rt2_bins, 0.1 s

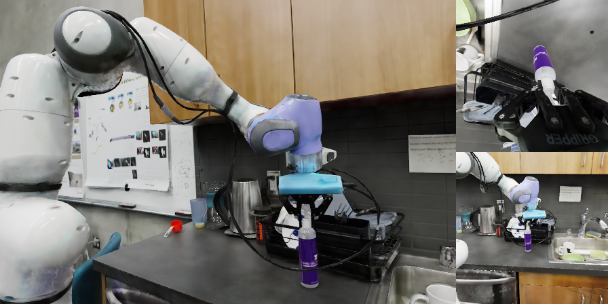R 544 -279 171, 31 13 -94, -36 93 0, 27. Camera -170 -551 387, 81 59 -2, 59 -81 -5

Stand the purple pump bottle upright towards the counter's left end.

0 127 128 130 128 128 126 255
